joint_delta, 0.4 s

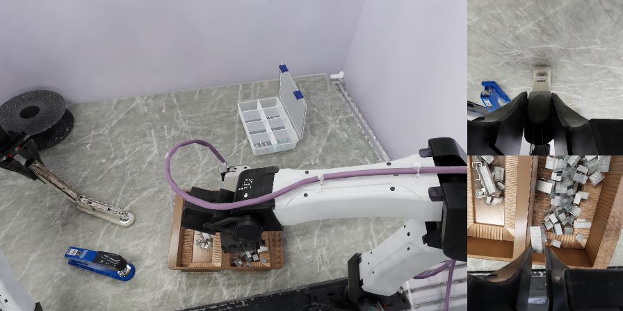R joints 69 84 60 -56 26 69, 134 -71 94, 46 -1 -89, -3 -100 -1, 14. L joints 16 132 125 -91 7 -44, 388 371 105, -9 -16 -98, 87 -49 0, 27. Camera -137 -12 711, 62 -11 -77, -18 -98 0

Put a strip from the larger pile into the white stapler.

R460569557694477229496 L500500500500500500494
